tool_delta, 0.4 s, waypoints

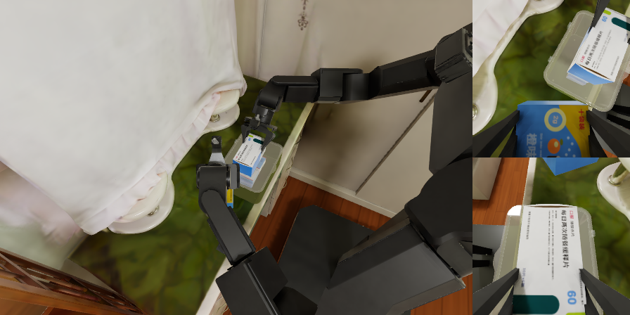R 56 666 528, -32 75 -59, -89 -2 45, 62. L -49 628 392, 1 82 57, 100 -2 1, 70. Camera 809, 0 81 59, 100 0 0

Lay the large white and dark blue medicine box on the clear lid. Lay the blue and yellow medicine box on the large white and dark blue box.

R497501501499500503459 L517535478470498546459
